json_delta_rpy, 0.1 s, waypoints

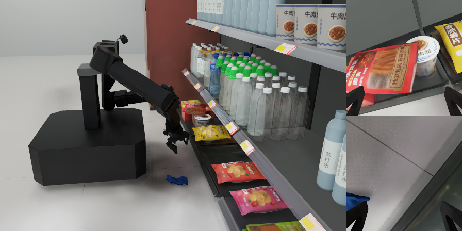R 399 -168 70, 32 14 -94, 75 57 34, 87. L 435 235 218, 92 1 -38, -12 -94 -33, 99. Camera 142 -1757 858, 12 93 -34, 99 -13 0

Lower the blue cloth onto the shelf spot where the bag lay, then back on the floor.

{"right": {"position": {"x": -8.8, "y": -46.6, "z": -7.2}, "rotation": {"roll": -3.7, "pitch": 5.3, "yaw": 5.0}, "grip": 0.89}, "left": {"position": {"x": 0.0, "y": 0.1, "z": 0.1}}}
